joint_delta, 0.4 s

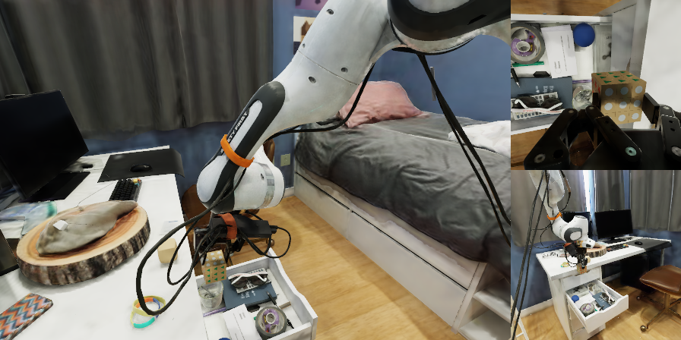R joints 24 36 8 -116 25 162 12, 532 350 40, 4 30 -95, 8 95 30, 59. Camera 11 466 524, 83 -39 -39, -43 -90 -2

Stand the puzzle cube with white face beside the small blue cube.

R589467429566419382632460
